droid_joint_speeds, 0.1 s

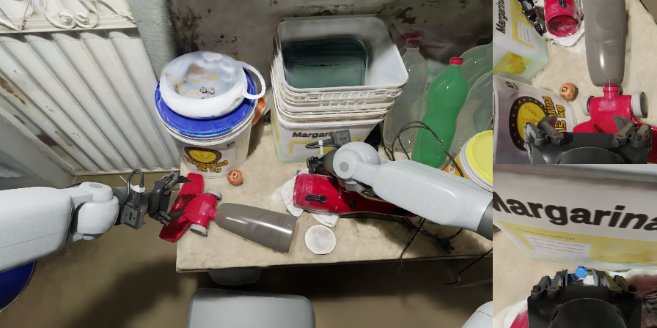R joints 47 46 -100 97 132 -24 32, 608 -171 57, 48 13 -86, 26 -97 0, 41. L joints 83 56 -23 -128 -45 -9 -2, 422 189 153, 45 -46 -76, -80 18 -58, 89. Camera 114 10 925, 47 3 -88, 7 -100 0

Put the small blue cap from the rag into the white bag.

[0.01, 0.02, 0.00, 0.02, 0.02, 0.00, 0.04, 1.00, 0.00, 0.00, 0.00, 0.00, 0.00, 0.00, 0.00, 0.00]
